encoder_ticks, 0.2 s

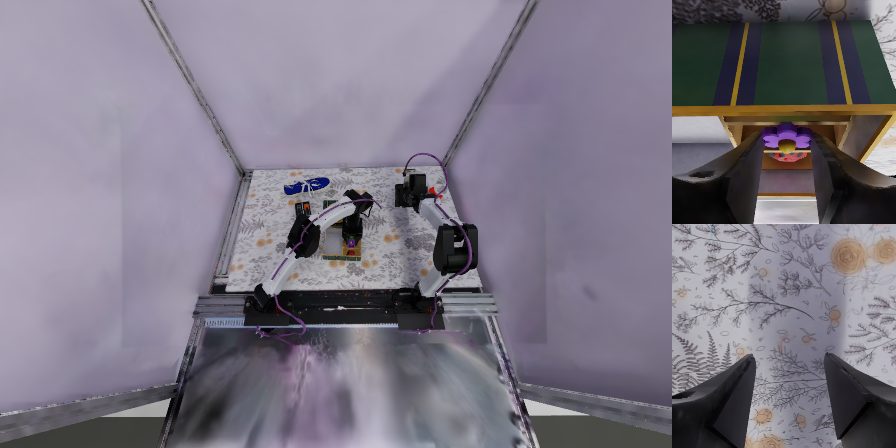R joints 3 97 68 -16 0 0, 442 -283 115, 70 4 -71, 5 -100 0, 50. L joints -47 143 130 -81 5 -43, 271 -44 43, -11 -1 -99, -7 -100 2, 32. Camera -169 10 958, 50 2 -86, 0 -100 -2
2079,3153,2818,1865,2047,2045,50,1511,3675,3529,1123,2110,1559,32

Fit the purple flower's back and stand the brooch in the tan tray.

2079,3153,2818,1865,2047,2045,50,1513,3675,3531,1110,2123,1562,0
